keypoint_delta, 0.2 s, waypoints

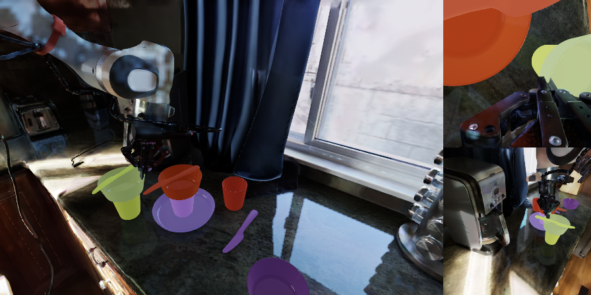R -223 362 515, -21 97 -14, -82 -25 -51, 3. Camera 487, 0 47 88, 100 0 0

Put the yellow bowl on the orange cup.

R498498498498499500505501505
